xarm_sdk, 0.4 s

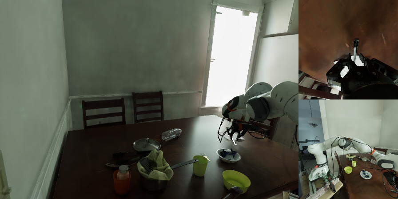R 381 -733 25, 8 -19 -98, 89 46 -2, 37. Camera 195 587 575, 59 -77 -23, -79 -62 4
arm.set_servo_cartesian([381.3, -732.7, 24.9, -178.7, 11.9, 117.6])
arm.set_gripper_position(367)

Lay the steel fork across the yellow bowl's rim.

arm.set_servo_cartesian([385.1, -741.2, 9.5, -179.5, 13.7, 118.6])
arm.set_gripper_position(332)
